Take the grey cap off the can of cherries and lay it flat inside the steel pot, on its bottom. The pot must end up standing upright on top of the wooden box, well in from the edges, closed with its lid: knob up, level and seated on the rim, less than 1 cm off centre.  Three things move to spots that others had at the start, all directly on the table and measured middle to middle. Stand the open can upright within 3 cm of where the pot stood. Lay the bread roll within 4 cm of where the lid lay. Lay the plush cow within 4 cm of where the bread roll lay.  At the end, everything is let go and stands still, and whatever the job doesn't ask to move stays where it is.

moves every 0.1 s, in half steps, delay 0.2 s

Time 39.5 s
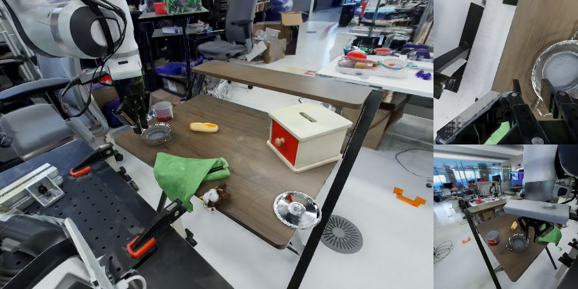C536 R435583395498600499536502593029e414426330

R511508517
R508506512
R505504505
hold
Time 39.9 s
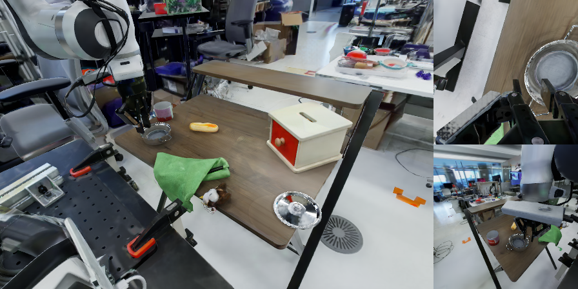C536 R437584398499600500535501594029e414428331

hold
R498496498
R498496498
R498496498
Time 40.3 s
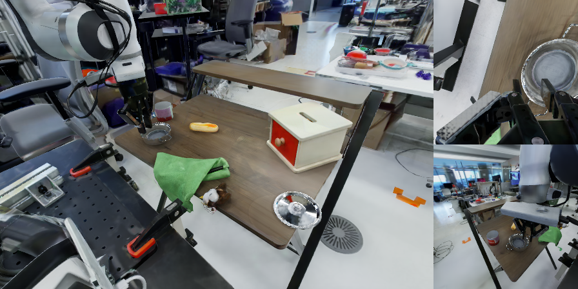C536 R437585398500600500535500594029e414429332

R498496498
R498496498
R498496498
R498496498
R498496498
R495510497
R491522494
R491524494
R493532494
R497536495
R499536496
R500530498
R502528500
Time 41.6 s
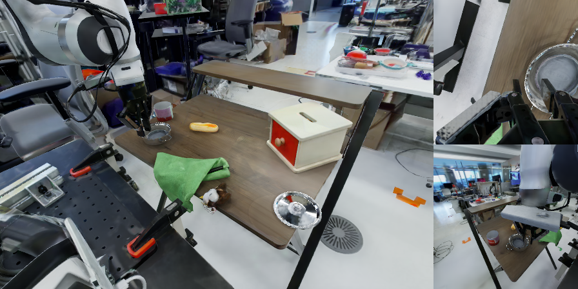C536 R436587398499600500535501594029e414430333

R502528502
R503530505
R503530505
R503524507
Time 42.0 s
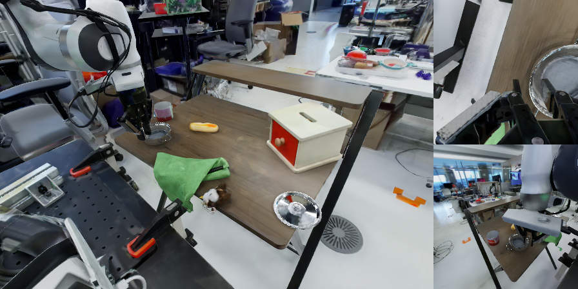C536 R436590397499600499535501594029e415432334

R505520507
R505514507
R505512507
R503512507
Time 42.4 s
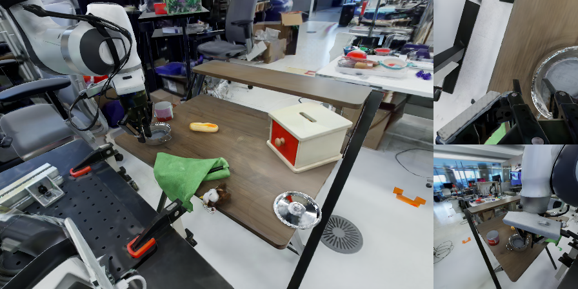C536 R435592397499600499535501594029e415433335

R503512507
R503512507
R501510504
R502506502
hold
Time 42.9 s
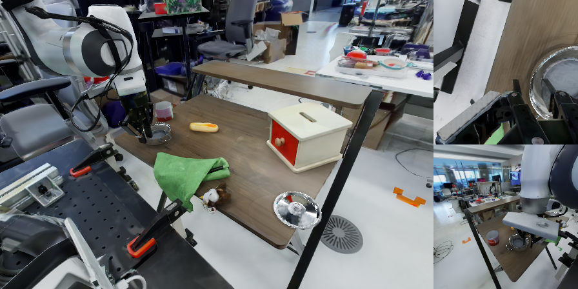C536 R436593397500600500535501594029e415434336

hold
hold
hold
hold
